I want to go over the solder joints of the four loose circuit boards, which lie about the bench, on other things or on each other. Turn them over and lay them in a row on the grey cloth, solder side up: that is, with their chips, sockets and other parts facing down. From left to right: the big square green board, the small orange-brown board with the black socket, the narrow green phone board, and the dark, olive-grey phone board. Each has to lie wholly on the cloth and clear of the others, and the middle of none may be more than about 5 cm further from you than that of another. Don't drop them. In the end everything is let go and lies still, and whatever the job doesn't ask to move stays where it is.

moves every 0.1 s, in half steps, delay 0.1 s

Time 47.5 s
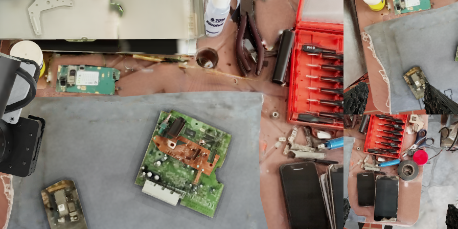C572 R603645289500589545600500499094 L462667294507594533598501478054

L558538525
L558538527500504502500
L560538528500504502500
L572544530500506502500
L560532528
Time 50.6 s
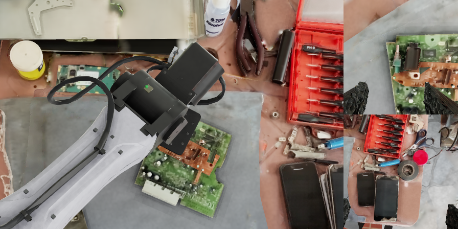C572 R603645289500589545600500499094 L511701308510597521589501455054

L512502500
L508502500
L504500501
hold
hold
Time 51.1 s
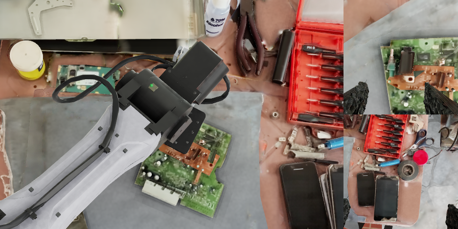C572 R603645289500589545600500499094 L513701308512597521589499454054

hold
L502512500
L504528503500502498500
L505544505
L504556501500502498500
L500560500
L498548500
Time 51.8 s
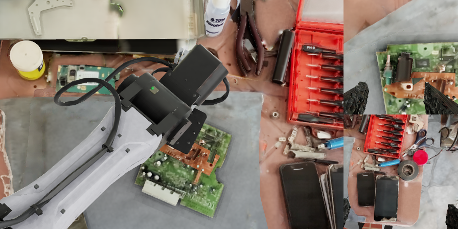C572 R603645289500589545600500499094 L514706309513597522589498454054

L500538502
L498532502
L496534497
L494536497
L493534495
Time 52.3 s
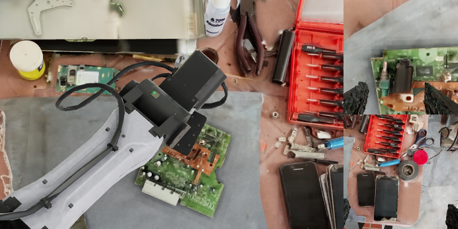C572 R603645289500589545600500499094 L515710310515596523589497454054

L493534495
L493532495
L491528494
L491524494
L489522492
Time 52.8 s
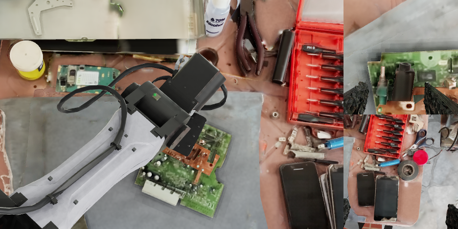C572 R603645289500589545600500499094 L516713310515596523589497454054

L489520492
L489520492
L489520492
L491516492
L494510497
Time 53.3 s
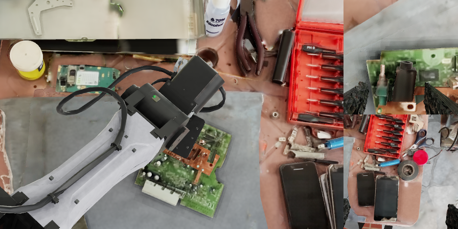C572 R603645289500589545600500499094 L515714310514597522589497454054

L496504499
hold
hold
hold
hold
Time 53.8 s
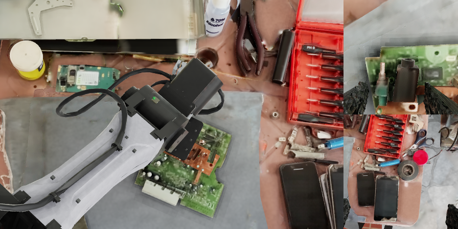C572 R603645289500589545600500499094 L515716309514597521589498454054

hold
L500498500500500500460
L500498500500500500460
L500498500500500500465
L500498502500500500481
